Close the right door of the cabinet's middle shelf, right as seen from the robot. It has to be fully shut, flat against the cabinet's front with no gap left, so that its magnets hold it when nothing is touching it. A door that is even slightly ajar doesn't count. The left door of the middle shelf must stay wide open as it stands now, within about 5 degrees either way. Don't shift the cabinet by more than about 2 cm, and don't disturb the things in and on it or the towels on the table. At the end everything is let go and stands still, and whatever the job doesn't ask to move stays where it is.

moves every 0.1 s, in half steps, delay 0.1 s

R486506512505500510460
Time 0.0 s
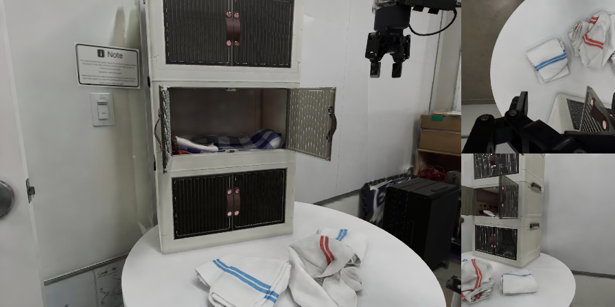C511 R597489432504600506414506450087e621421312

R471512522509500519460
R455520534513498531460
R445524542516498539460
R441526546517496543460
R440526548519496545460
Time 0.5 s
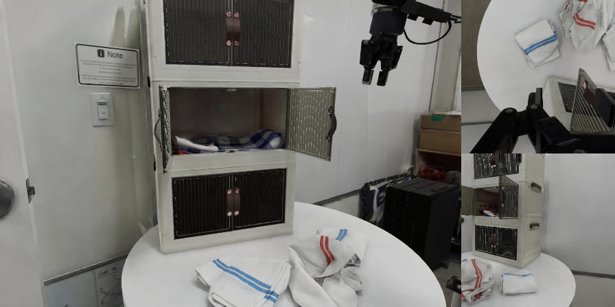C511 R590492437490599512413497451054e622421312

R437526548520496543460
R440524545519496542460
R456518533515498530469
R462516530514498526478
R466512528512498525487
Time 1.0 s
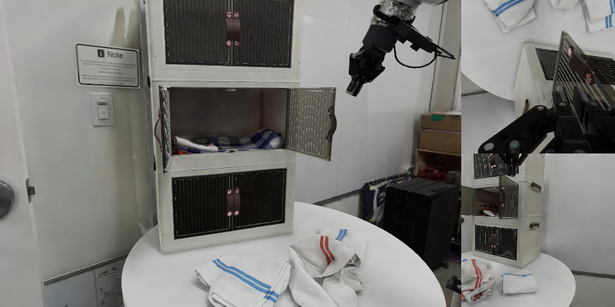C511 R580497444467592522416482449009e623421314

R467510527511498524500
R471510525511498521500
R481506521509498514500
R482506519508498512500
R484504518508498512500
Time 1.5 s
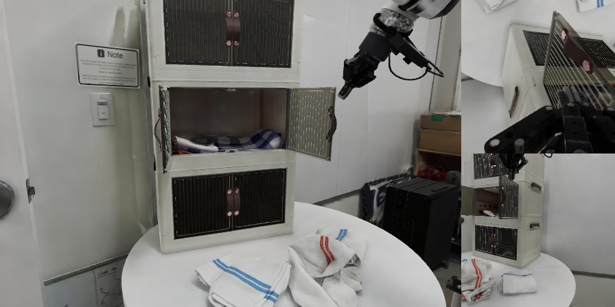C511 R575499448456586526419474447000e623421316

R482504519508498512500
R484506518508498512500
R484506518509498511500
R488504513507498510500
R493502510506498505500
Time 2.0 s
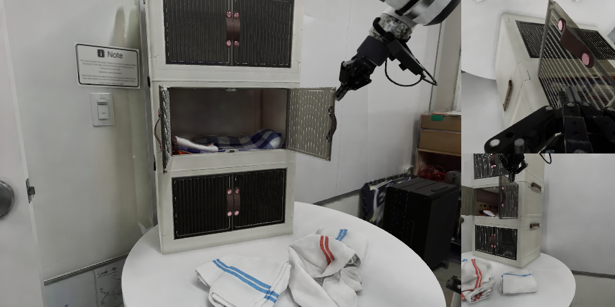C511 R572500450450582528421471446000e622421318

R496500507
R498498509
R496498507
R496498507
R497498506
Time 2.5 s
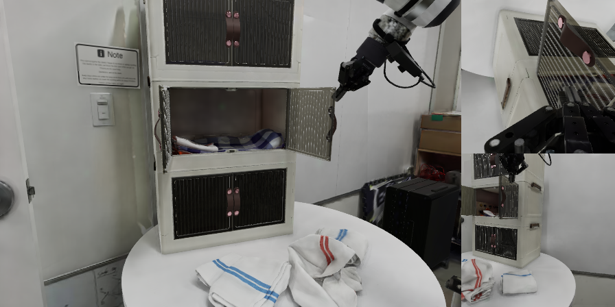C511 R572500451449581529422470445000e622421318

hold
hold
hold
hold
R484502491
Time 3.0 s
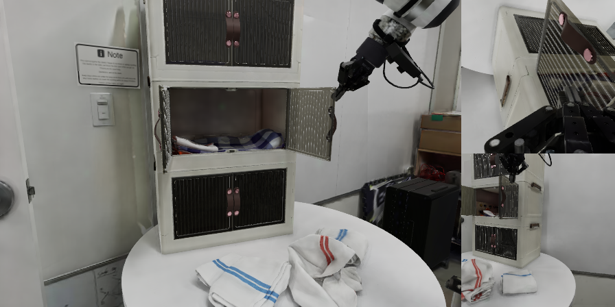C511 R572500451448580530422470445000e622421318

R468502479503502500500
R442502468503504500500
R423500457503506500500
R432496459501506501500
R429492462503508500500
R428492466503508500500
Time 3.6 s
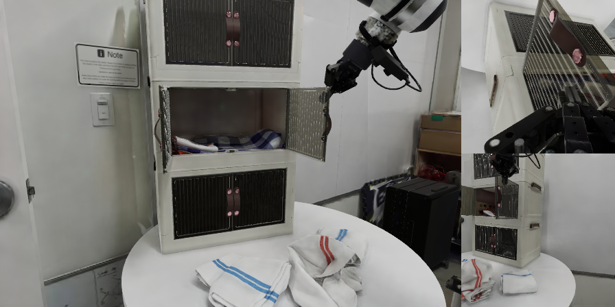C511 R561501448449580532422473444000e621421317

R425492469503508500500
R418494477503508500500
R413496485503508500500
R420498492503508500500
R418500506503508497500
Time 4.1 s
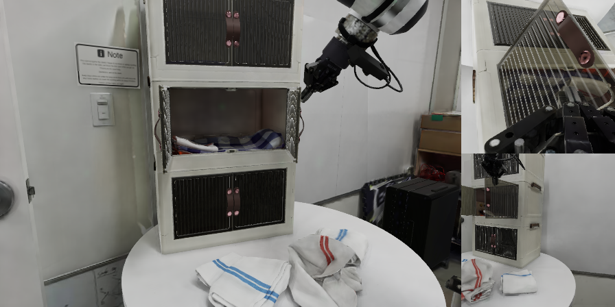C511 R545500444449578536420474445000e619421317

R414502519503508497500
R419500526503508497500
R417500543503508497500
R416498553504508496500
R423498557504508496500
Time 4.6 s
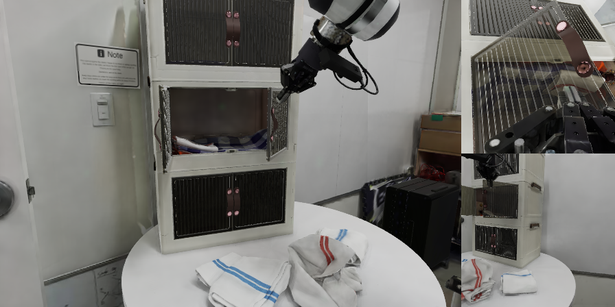C511 R530501445450577540419475447000e613421321

R425498567504508496500
R429498571503508497500
R435496571503508497500
R450496557503506497500
R458496554503506497500
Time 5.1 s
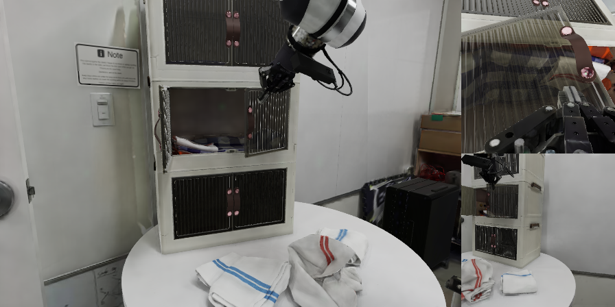C511 R519501455452576544417478449000e604423330

R467494548
R469492545
R473492541
R477494536
R483494528
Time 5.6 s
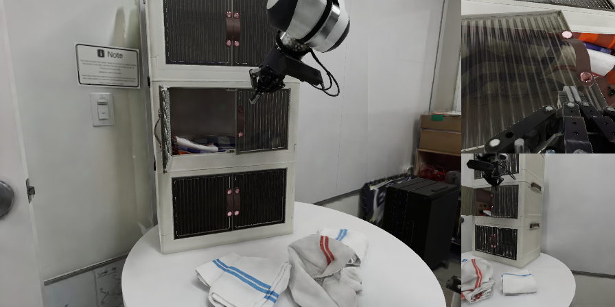C511 R514502461453576545417479449000e599425335

R484494526500504497500
R486494527
R486494530
R487494529
R490494523
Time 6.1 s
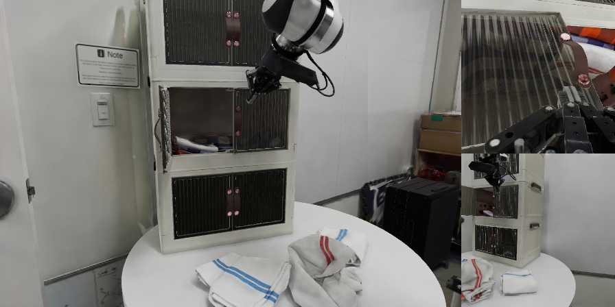C511 R512502464453575546416479449000e597427338

R494496519
R498494514
R499494510
R499494510
R499494510
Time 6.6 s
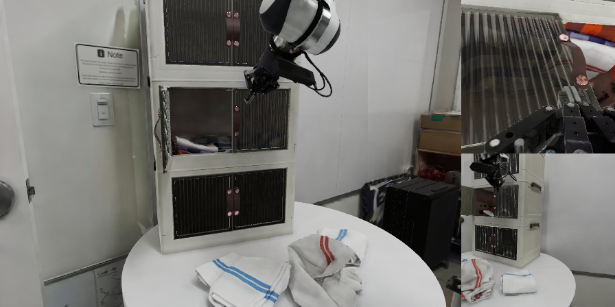C511 R511502465454575547416480449000e596427339

R499494510
R499494510
R500494511
R507480487
R514468464
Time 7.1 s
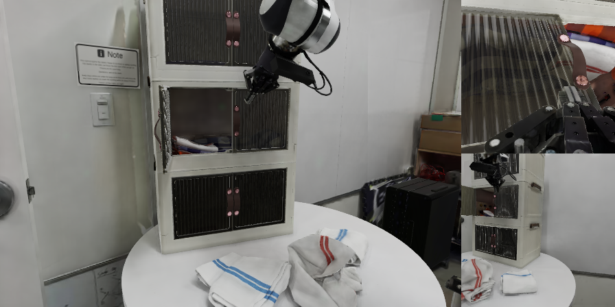C511 R511502465455576546415480450000e596427339

R517462455
R528444417501500501540
R540436379499500501540
R536454387497500500540
R530472405496498502540
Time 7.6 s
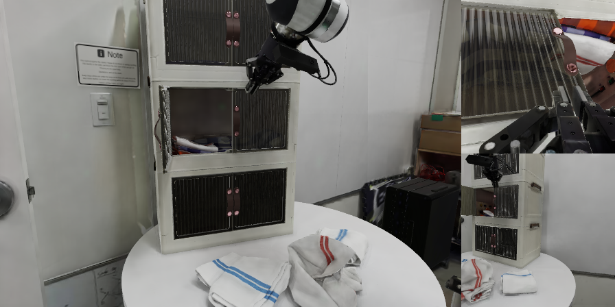C511 R513493460455575549415481451015e600425334

R524496432494498500540
R518510454496498499540
R511516464496498499540
R509514470496498499540
R506506473497498500534
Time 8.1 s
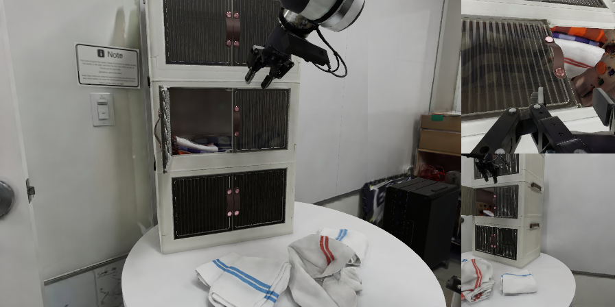C511 R515491453455575548415480451058e606422327

R503500481497498500526
R502496489500500500517
R501496496500500500509
hold
hold
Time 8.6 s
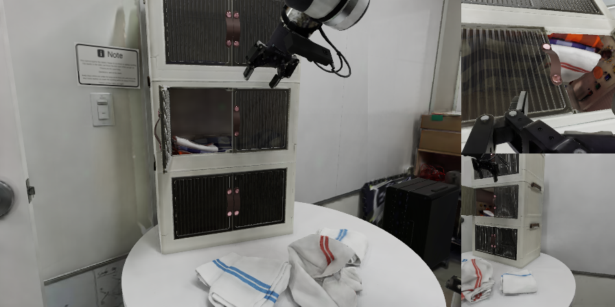C511 R516491450455576547415480451087e608422325

R499502504
R499502504
R499502504
R499502504
R499502504
R499502504
R499502504
R499502504
R499500504
R499500504
R499498504
R499498504
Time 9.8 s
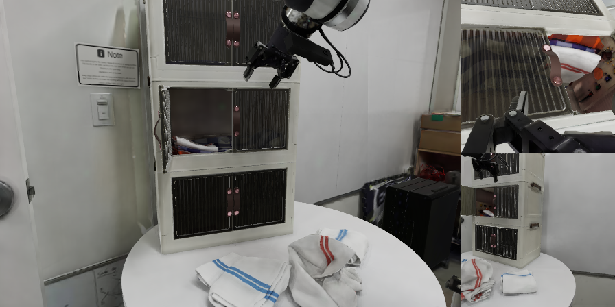C511 R516491450455576547415480451087e608422325

R499496504
R499496504
R497498503
hold
hold
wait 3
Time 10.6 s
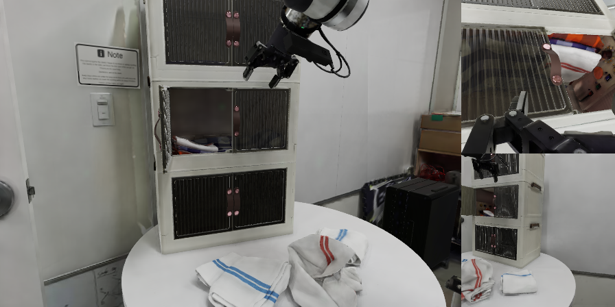C511 R516491450455576547415480451087e607422325

hold
hold
hold
hold
hold
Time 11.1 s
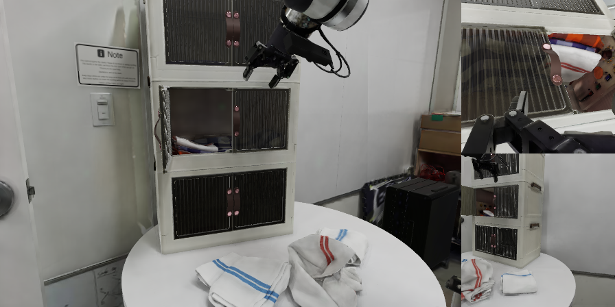C511 R516491450455576547415480451087e607422325

done
